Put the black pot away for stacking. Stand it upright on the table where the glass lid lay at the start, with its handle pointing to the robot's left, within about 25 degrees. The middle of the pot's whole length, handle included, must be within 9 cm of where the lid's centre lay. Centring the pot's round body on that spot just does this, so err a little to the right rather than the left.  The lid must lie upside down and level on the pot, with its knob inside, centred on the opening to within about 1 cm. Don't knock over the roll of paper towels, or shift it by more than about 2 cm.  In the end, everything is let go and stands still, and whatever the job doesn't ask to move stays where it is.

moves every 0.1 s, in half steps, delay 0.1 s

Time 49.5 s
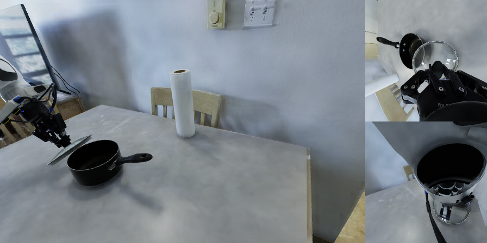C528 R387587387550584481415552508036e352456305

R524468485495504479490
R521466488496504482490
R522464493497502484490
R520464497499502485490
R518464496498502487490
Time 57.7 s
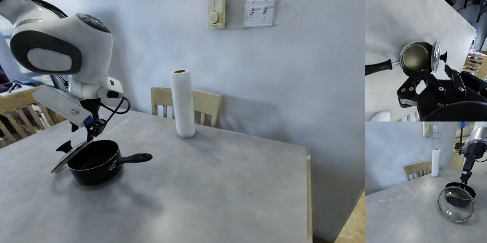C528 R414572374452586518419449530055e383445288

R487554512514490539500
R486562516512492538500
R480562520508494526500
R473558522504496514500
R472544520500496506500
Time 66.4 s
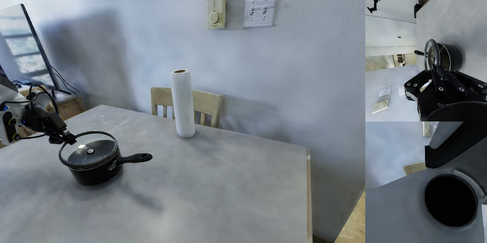C528 R404578377584544468459590515015e352464313

R507516517498502493514
R507508517498502493511
R505506515499504496511
R504508514
R502510511
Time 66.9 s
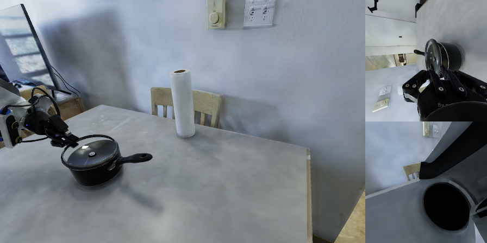C528 R404580378585543468460590515026e351467315

R501512509
R502512507
R501512504
R499508502
R498504499
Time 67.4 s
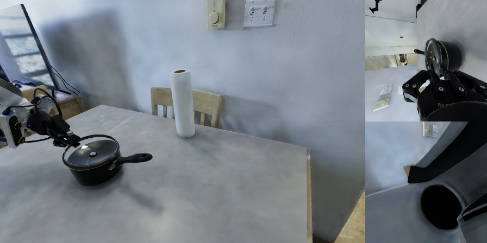C528 R404581379585541467462591515026e351469316

hold
R498498495502502505500
R500498494505500510500
R503498492507500522510
R505498491512498532510
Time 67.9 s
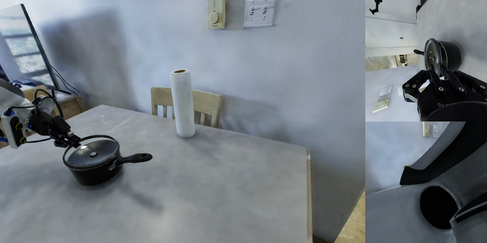C528 R404582379585541466462591516027e351469316

R508500490516498544513
R510498484517496548506
R505498480516494550509
R499500478516494550500
R486506480514494545500
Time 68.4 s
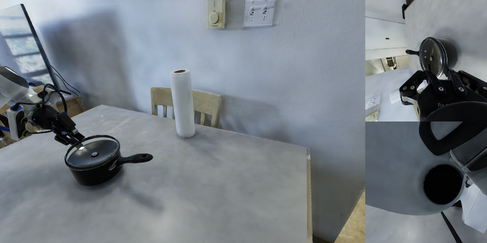C528 R406583381575558469447581524043e356463312

R476508483513494541500
R466498488511488536500
R460484494507484534500
R462454495501472532500
R470426494499462532500
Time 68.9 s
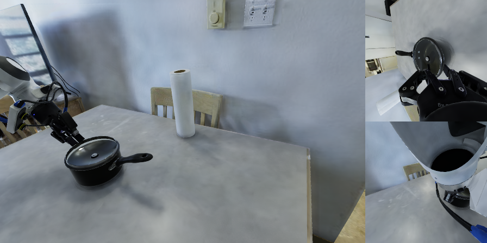C528 R405584381562574474431567529046e362456306

R493426485497452533500
R511436474495448532500
R525456464495446532500
R533470461493444531500
R533478461493444531500
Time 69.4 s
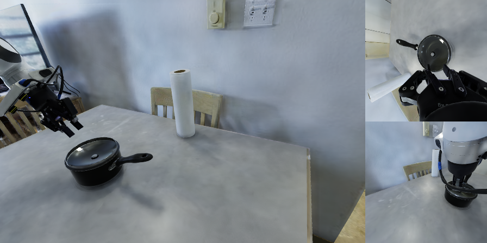C528 R407572381554583486416555505046e366446294

R532480463493444531500
R530478464496444530500
R531476466496444530500
R531478466496442528500
R534480465496442528500
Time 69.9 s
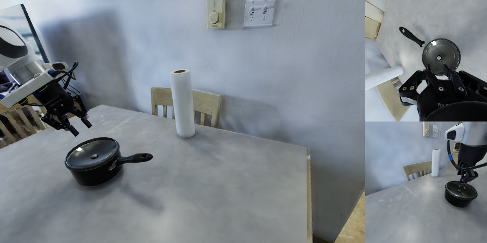C528 R415569377543590493411540478046e371441286

R538486465499442527500
R541492463499444527500
R544494465500444525506
R546496465500444523506
R547496468500444523506
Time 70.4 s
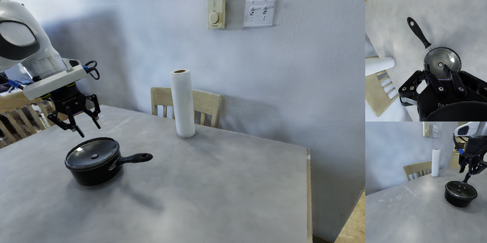C528 R425568371525597498418521447050e375439280

R547496468501444522500
R549496471501444522500
R547494476500448517500
R538492484502458513500
R532494488500466511500
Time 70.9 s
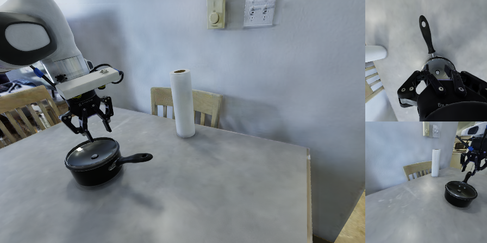C528 R434569365511599501434508425053e378439278

R526496492499470510500
R523498495499472510500
R522500497499476508500
R522502497499478508500
R522502497497480508505
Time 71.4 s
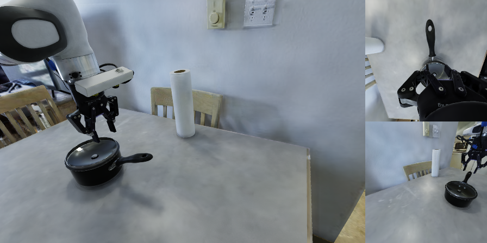C528 R439568362504600501447503415053e380439278

R522502497497480508505
R520502498500482506500
R514502503501486504500
R509502503501492503500
R504500506502494501500
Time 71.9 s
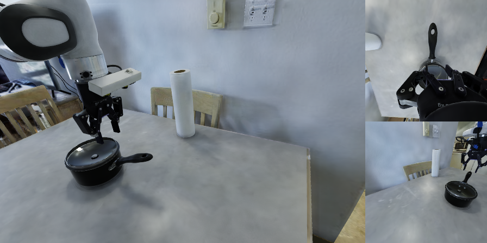C528 R442568361500600499455499411058e382440279

R502500505
R503500503
R503500503
R504500501
R504500501
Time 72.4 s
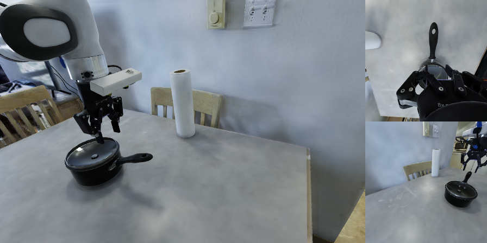C528 R442568361500600499457499410058e383441279

hold
hold
hold
hold
hold
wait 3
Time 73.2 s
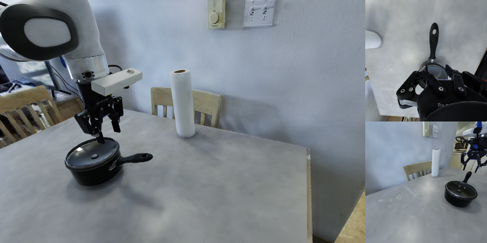C528 R442568361499600499458499409058e383441279

hold
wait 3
R503512497
R508524496
R518552491500498500500
R528574487
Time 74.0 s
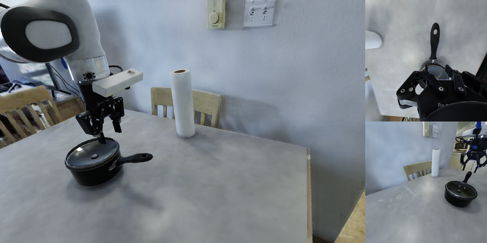C528 R443569362500600500458500409058e384441280

R526568486500496500500
R529576485
R528578487500496500500
R522558491
R517554493
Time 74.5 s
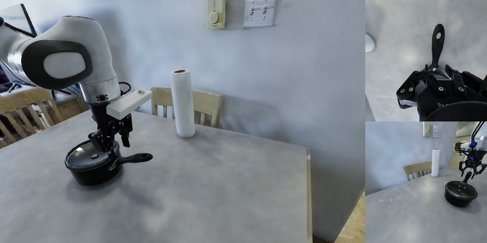C528 R447583360500600500459500409058e389446285

R511550498
R508540501
R508532503
R508520503500498500460
R507508505500498500460
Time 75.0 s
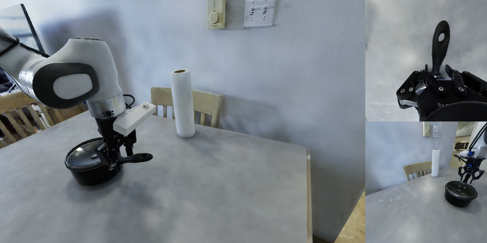C528 R448592359500600500459500409057e393449289

R507500505500498500460
R507498505500498500460
R505498504500498500465
R506498502500498500471
R506498502500498500471
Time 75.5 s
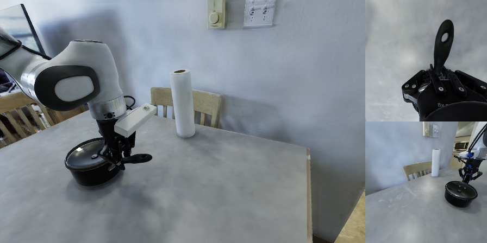C528 R449592359500600500460500408029e393450290

R504498501500498500471
R504498501
R504498501
R504498499
hold
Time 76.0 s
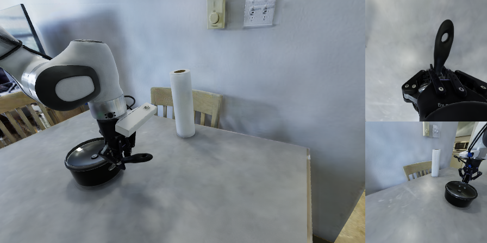C528 R449592359500600500461500408029e393450290

R503492499
R499486497498502499490
R491482490497512501490
R481476483497524501490
R468476472497540501490
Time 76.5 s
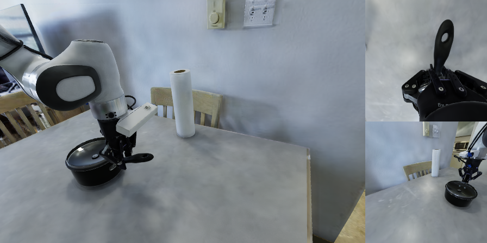C528 R450592359500600500460500409029e393450290

R452476462500552500490
R435476456498558499490
R426476452500562500490
R421478455501564498490
R418478456501564496490
